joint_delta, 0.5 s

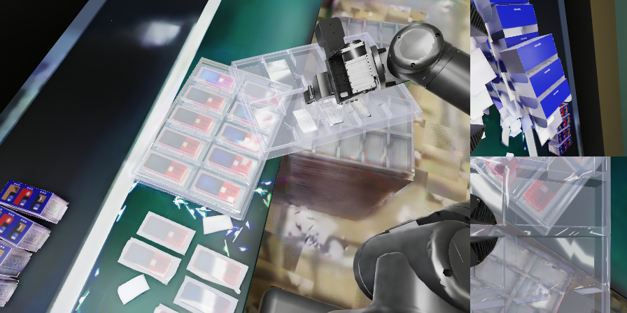R joints 75 -40 -81 -114 -132 53 -56, 135 -660 128, 23 -35 -91, -84 -54 0, 13. L joints 86 35 135 -152 130 54 -2, 263 325 373, 78 -23 -58, -28 -96 1, 94. Camera 190 -130 766, 13 -43 -89, -96 -29 0

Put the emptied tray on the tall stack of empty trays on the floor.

R520538500637454390450487
